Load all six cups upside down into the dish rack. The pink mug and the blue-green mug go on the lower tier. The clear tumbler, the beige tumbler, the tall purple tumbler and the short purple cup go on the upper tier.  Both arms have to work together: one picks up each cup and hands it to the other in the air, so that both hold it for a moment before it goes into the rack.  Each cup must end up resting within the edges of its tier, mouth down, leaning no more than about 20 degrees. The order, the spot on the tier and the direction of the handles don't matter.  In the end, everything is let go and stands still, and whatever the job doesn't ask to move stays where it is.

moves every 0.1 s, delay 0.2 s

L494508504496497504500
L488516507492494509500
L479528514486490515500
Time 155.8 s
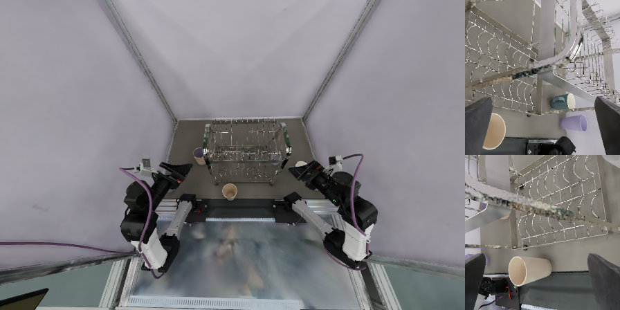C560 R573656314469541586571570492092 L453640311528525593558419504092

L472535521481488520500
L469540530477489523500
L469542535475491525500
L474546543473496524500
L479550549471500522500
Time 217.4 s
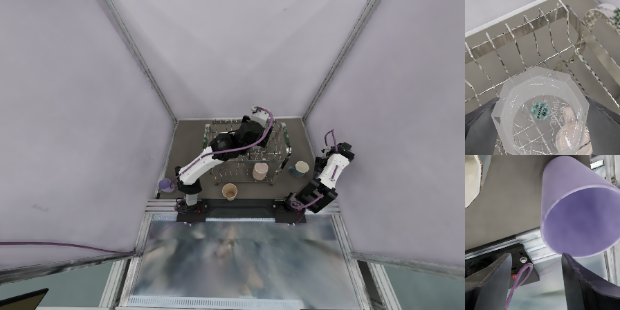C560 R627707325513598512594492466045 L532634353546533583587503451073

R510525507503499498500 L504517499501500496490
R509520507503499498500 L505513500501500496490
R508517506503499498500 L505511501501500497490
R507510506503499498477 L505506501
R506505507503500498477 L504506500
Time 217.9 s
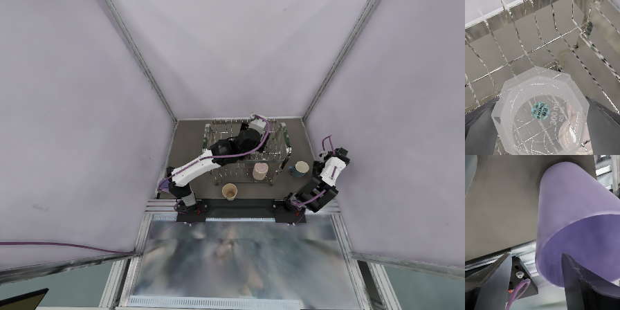C560 R628717325513599511594492466045 L531642352546532583587502451073

R506501507503500498483 L504506501
R505501506 L504506501
R504501505 L504506500
R503501505 L504506500
R502501504 L503506500
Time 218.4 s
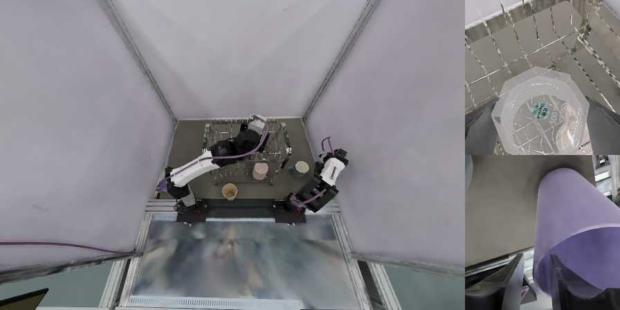C560 R629718325514598513594491466023 L531642352546531583587501451073

R501501503501500500477 L503506500499500501520
R500501502500500501477 L502506500499500501520
R499501501500500501486 L501506500499500501519
L501506500
L501505500
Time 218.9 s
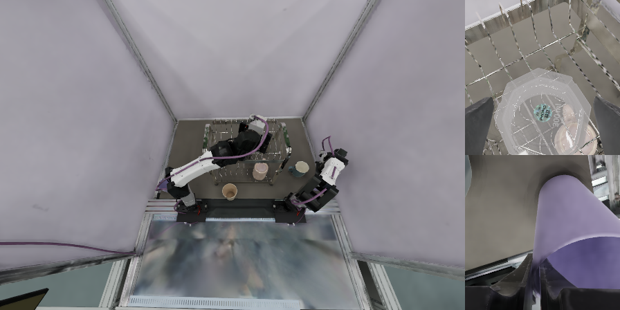C560 R630718326515598513594491466005 L532642353547531583587501451092

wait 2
R497488498499500502496 L495498494499499501500
R495476496498500503496 L490495488
R491457497500501503496 L484488478
R490442499503502502496 L476480473500498502500
R484427505510504502496 L470468470501497498500
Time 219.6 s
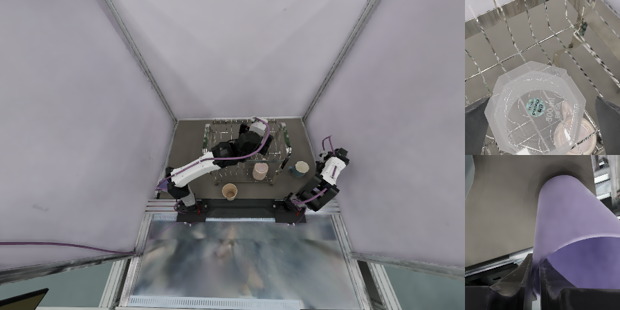C560 R629715326512598512594492466005 L533644350547533582586502449092

R477418508516507504496 L467459469502496494500
R469413517523509506496 L465455470502496486500
R464412523529510508496 L466454471503497480500
R457418530532510512496 L468460477503498476500
R453423536534509516496 L473467482503499474500
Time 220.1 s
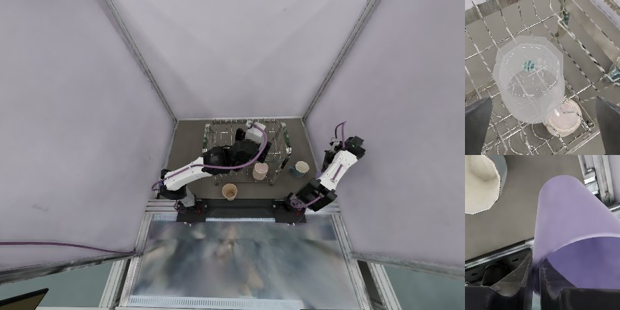C560 R627685333514594532591500459005 L527633336552528581584496447092

R450425539534507519496 L481473488502499473500
R450424541535506521496 L488475490502499473500
R451421541535505523496 L491478490502500473500
R452419540535503524496 L491479490502501473500
R453416537534502526496 L489478491502501473500
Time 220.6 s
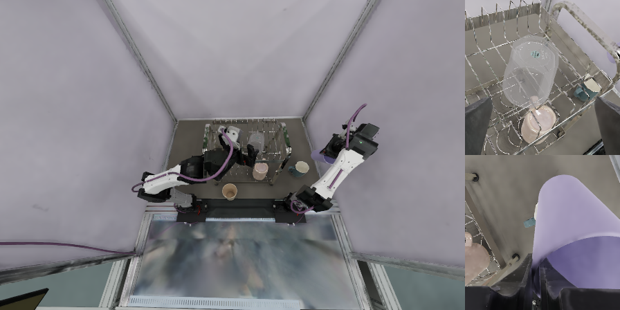C560 R613658347505575566585532458005 L518625328560510580579475444092

R454411535535500526496 L487475491502501473500
R453407531534498527496 L486476491502501473500
R452404526534496527496 L487479491502502474500
R446406517530493528496 L486483492502502476500
R441409509528490530496 L486483492503502477500
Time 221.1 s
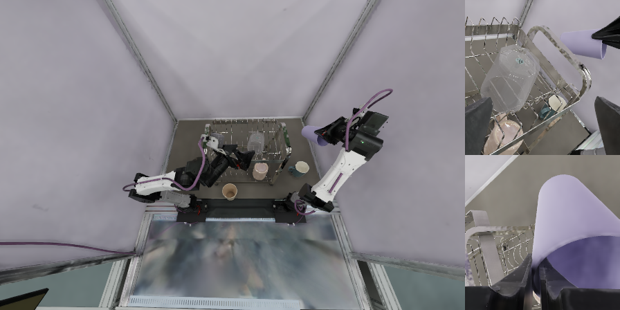C560 R597631359488546588569568474005 L513621323562490578566453441092

R432420496522485531496 L486485492503502478500
R426430486517482531496 L485486491503502478500
R422442473511479530496 L485488492503502478500
R421451463507478529496 L484489492503502479500
R427462458503477527496 L483490493503502479500
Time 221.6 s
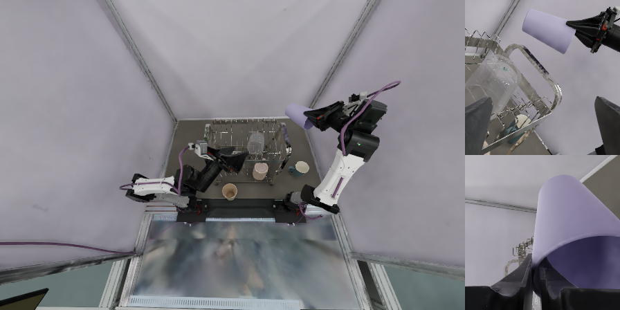C560 R573609361460520589541591498005 L508618319560471575548438438092

R433469458500477526496 L482491493503502479500
R440474460497478525496 L482493493504503480500
R444477462496479524496 L482495492504503480500
R446478461495479524496 L482496492505503481500
R448479461494479524496 L483496491506504481500
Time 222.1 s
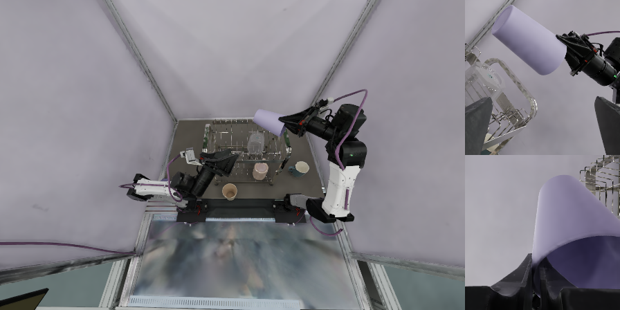C560 R542605344425511565512599497005 L501617318552456573528428437092

R451480460494480523496 L486497491507504483500
R453481461493480523496 L488498491507504485500
R462482467495484520496 L492499491507503490500
R471483473496488517496 L496500491507503494500
R488478484501496514496 L501499491507502498500
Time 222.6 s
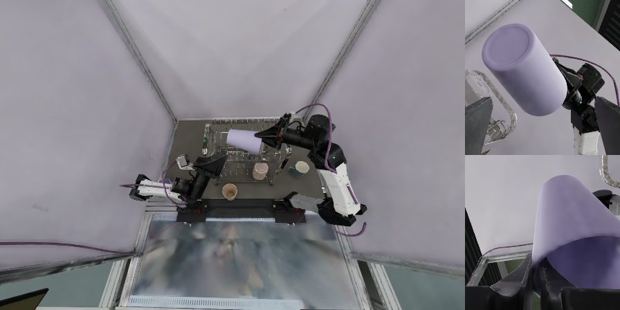C560 R519610327406506533499598479005 L494618316542445572509424436092

R500474492504501512496 L505500492507501501500
R507472496506503511496 L509500492507501503500
R509473496506503510496 L511502493507501505500
R509476496506503508496 L512503493507501506500
R508479496506503507496 L513503493507501507500
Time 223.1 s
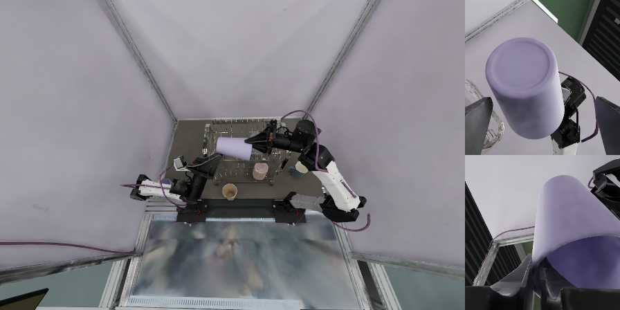C560 R514610325404502528494596474005 L490617316538441571502424436092

R507482496505503506496 L512504494506500507500
R505485497504502505496 L510504496504500506500
R502491498503501503496 L508504498502500505500
R500497500 L507504499501500504500
L505503500
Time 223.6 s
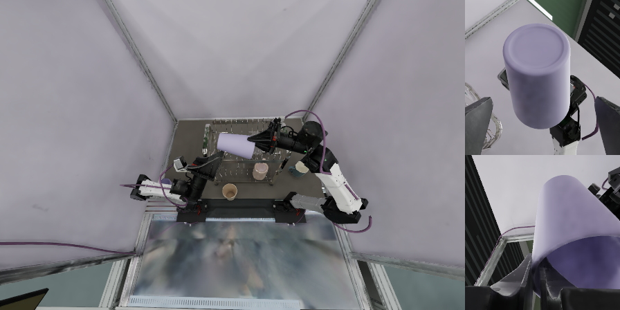C560 R516604323405494530487597479005 L492616314540438567503427431092

R499502501 L502502501
R499502501
R499502501 L498499502
R499502501 L497499501
R499502500 L497499501
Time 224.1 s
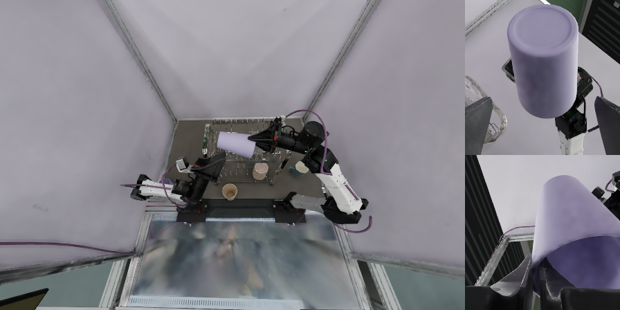C560 R516604324405493531486597480005 L494618314543439567506428431092

L497499501
L497499501
L498499501
L498499501
L498499501
L501495505499502498500
L505491510499503497500
L508484517499503497500
L511476519500505496500
